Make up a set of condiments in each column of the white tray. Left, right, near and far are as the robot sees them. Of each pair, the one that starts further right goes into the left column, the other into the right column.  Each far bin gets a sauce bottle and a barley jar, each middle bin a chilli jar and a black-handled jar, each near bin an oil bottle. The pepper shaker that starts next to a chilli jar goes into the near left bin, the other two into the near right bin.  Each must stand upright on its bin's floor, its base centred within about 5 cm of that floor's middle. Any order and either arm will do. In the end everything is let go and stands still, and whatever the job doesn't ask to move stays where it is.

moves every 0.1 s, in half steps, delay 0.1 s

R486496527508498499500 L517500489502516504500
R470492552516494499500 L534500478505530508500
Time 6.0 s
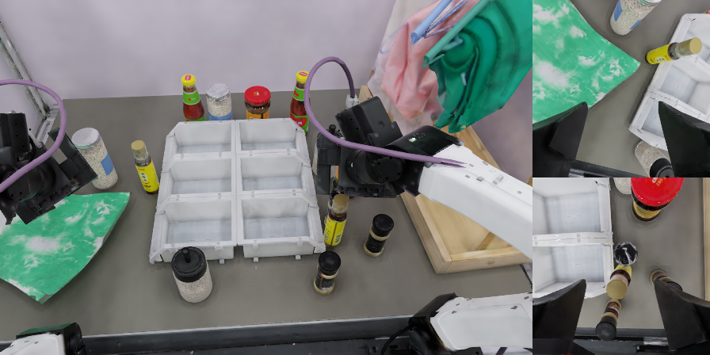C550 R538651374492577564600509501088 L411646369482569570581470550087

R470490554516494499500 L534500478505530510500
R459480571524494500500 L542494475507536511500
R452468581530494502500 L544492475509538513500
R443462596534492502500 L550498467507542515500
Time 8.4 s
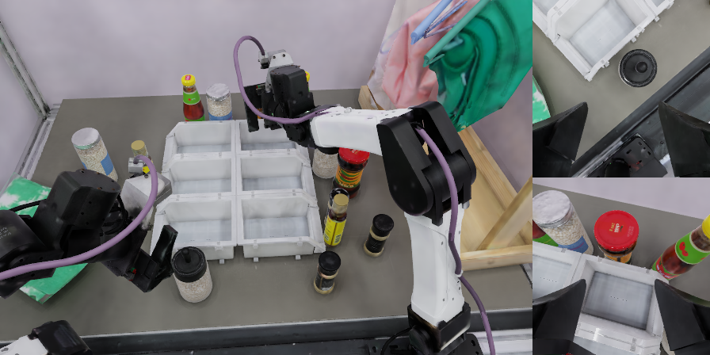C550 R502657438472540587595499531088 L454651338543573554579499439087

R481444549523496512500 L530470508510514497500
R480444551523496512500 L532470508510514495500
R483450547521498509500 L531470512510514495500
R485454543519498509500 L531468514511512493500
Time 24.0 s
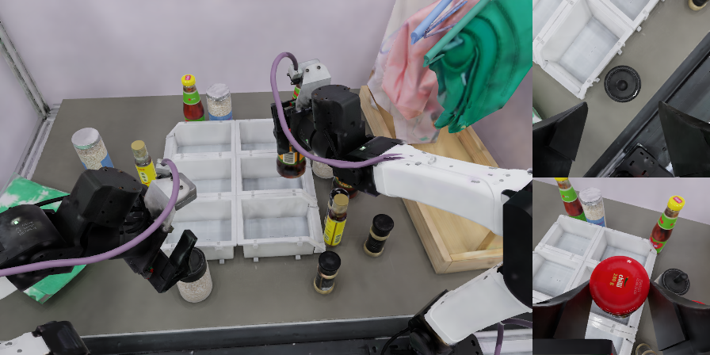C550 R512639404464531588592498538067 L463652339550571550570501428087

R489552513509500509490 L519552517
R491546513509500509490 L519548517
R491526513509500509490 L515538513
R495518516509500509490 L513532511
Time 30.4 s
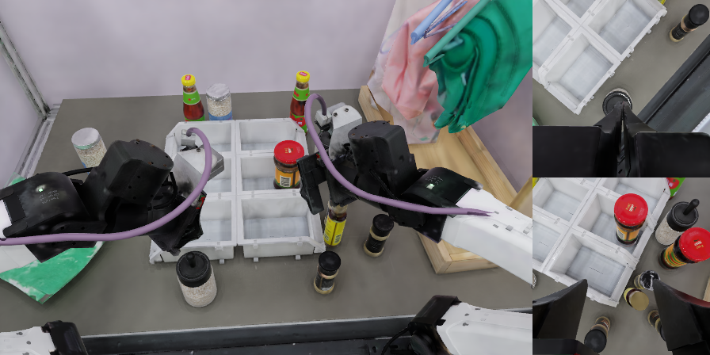C550 R525643371458552575586497550085 L475639343552568552571500430000

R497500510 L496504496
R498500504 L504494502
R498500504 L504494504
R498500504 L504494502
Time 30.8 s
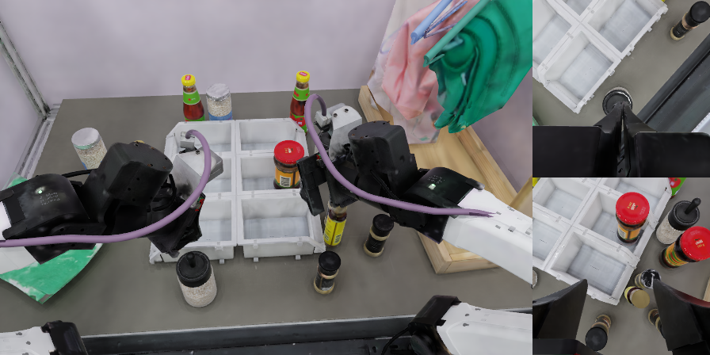C550 R525643371458552574586497551085 L474640342552568552571500430000

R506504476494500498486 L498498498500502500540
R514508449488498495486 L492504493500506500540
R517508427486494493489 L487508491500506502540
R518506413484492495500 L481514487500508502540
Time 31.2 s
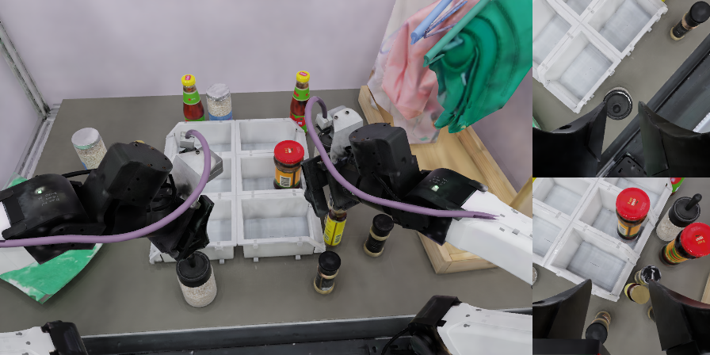C550 R526643368458554573586497552073 L474640342552568552571500430040

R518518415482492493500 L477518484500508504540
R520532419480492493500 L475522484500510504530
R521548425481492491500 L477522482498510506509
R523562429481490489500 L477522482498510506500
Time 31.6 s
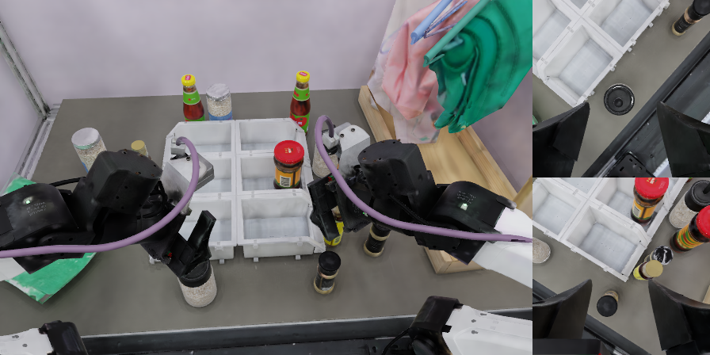C550 R527643356453557568581498558073 L471642340552567552571500430084

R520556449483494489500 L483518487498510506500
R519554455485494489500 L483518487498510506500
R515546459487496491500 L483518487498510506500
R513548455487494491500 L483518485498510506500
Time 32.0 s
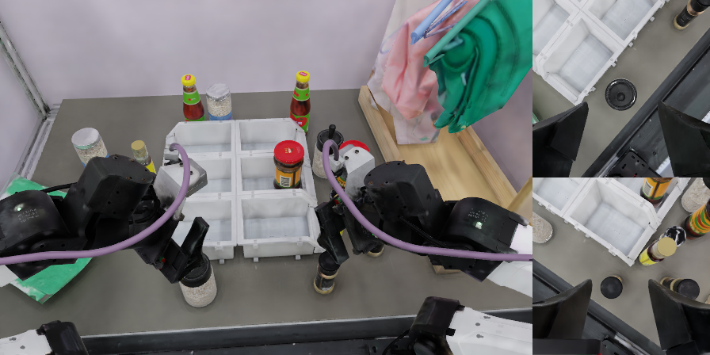C550 R530648349452561562579499562073 L469644339553568552570500429085

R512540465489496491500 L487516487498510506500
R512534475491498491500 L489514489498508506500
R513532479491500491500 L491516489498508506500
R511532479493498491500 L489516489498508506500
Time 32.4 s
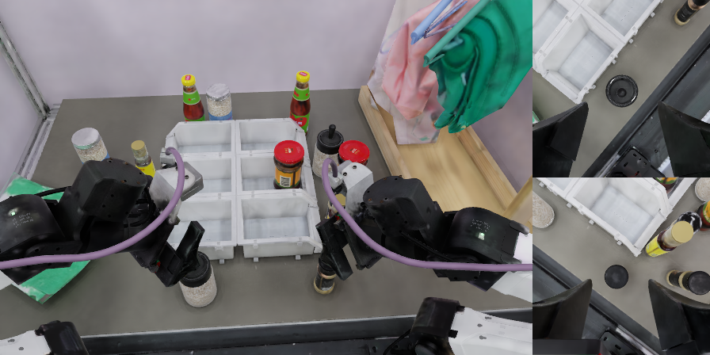C550 R531653344451565558576499565073 L467645338553568551569500428085

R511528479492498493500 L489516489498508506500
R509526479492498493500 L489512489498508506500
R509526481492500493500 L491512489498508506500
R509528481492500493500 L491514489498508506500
